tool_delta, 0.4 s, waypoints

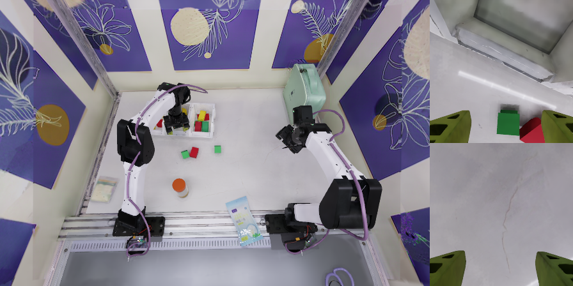R 298 728 434, 0 91 41, 70 29 -65, 50. L -186 761 514, -9 99 -4, 92 10 37, 50. Camera 853, -1 86 51, 100 1 0

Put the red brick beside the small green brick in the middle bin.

R500500500500500500501 L447534492496492545499
